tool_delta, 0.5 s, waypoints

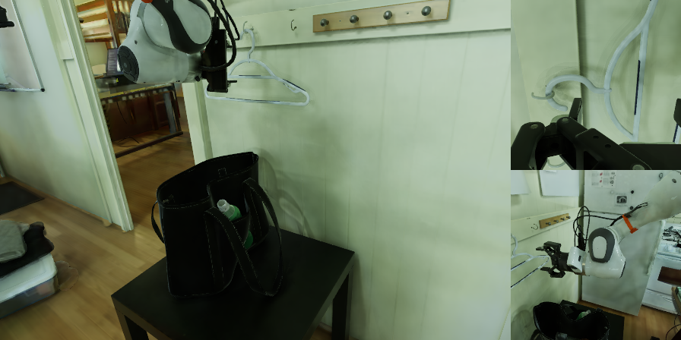R -64 54 932, 57 10 81, -8 99 -6, 88. Camera 197, -3 38 92, 100 8 0

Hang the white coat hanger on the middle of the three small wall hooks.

done
